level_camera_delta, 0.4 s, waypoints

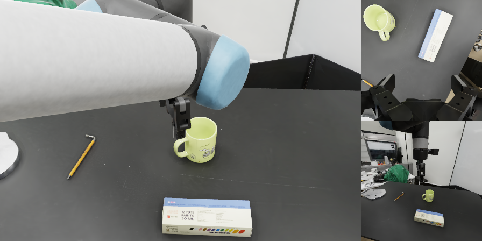R -17 498 511, 1 100 1, 31 1 -95, 85. Camera 821, 0 70 71, 100 0 0

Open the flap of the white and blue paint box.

R598649488499543502500
